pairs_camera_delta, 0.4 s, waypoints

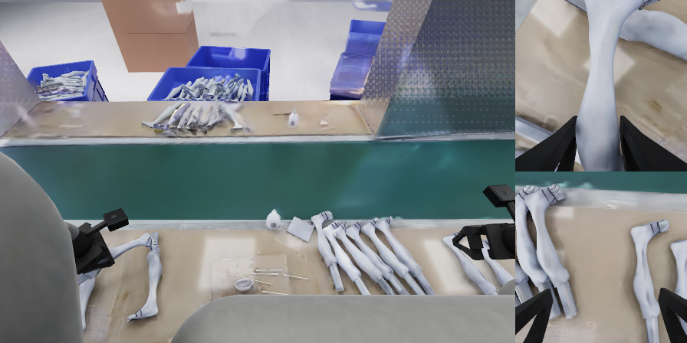R 495 158 575, -2 28 96, 100 -6 4, 88. L -375 215 633, 16 56 81, 66 55 -51, 34. Base. Camera 686, 0 -69 -72

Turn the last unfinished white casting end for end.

R: position x=+0 y=+0 z=+0 rotation rx=+0.0 ry=+0.0 rz=+0.0 grip=+1 | L: position x=+15 y=-13 z=+9 rotation rx=+1.1 ry=+23.4 rz=+23.8 grip=-34 | base forward=+0 left=+0 turn_left=+0.0
